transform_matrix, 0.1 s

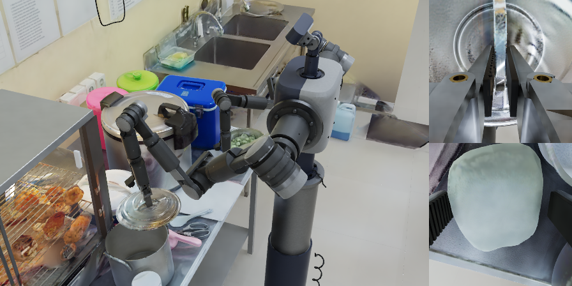R 379 -258 53, -1 -6 -100, 42 -90 4, 74. L 445 336 292, -10 -10 -99, 73 -68 -1, 9. Camera -258 1454 1426, 31 -76 -56, -93 -38 0
right matrix: 0.905 0.424 -0.014 0.379 0.423 -0.904 -0.055 -0.258 -0.036 0.044 -0.998 0.053; gripper: 0.074
left matrix: 0.671 0.734 -0.101 0.445 0.728 -0.679 -0.101 0.336 -0.143 -0.006 -0.990 0.292; gripper: 0.009

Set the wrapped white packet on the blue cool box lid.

right matrix: 0.905 0.426 -0.015 0.378 0.424 -0.903 -0.066 -0.259 -0.042 0.054 -0.998 0.043
left matrix: 0.678 0.728 -0.103 0.444 0.721 -0.686 -0.097 0.323 -0.141 -0.009 -0.990 0.293; gripper: 0.000
